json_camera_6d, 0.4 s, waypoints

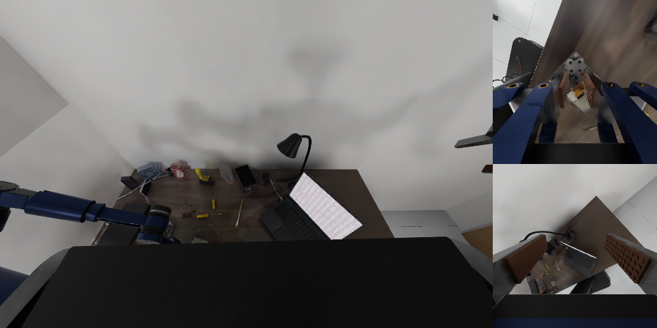R 522 -17 366, -9 10 99, 74 68 0, 75. L -271 423 712, 3 62 78, -53 -65 54, 21. Base. Camera 861, -4 -62 -78
{"right": {"position": [0.522, -0.017, 0.366], "rotation": [0.670, -0.730, 0.134, 0.736, 0.676, 0.000], "gripper": 0.075}, "left": {"position": [-0.271, 0.423, 0.712], "rotation": [-0.849, 0.429, -0.309, -0.528, -0.653, 0.544], "gripper": 0.021}, "base": [0.000, 0.000, 0.000]}

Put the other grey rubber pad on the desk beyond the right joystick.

{"right": {"position": [0.523, -0.017, 0.366], "rotation": [0.670, -0.730, 0.134, 0.736, 0.677, 0.000], "gripper": 0.075}, "left": {"position": [-0.270, 0.386, 0.712], "rotation": [-0.857, 0.419, -0.300, -0.514, -0.655, 0.553], "gripper": 0.018}, "base": [0.000, 0.000, 0.001]}
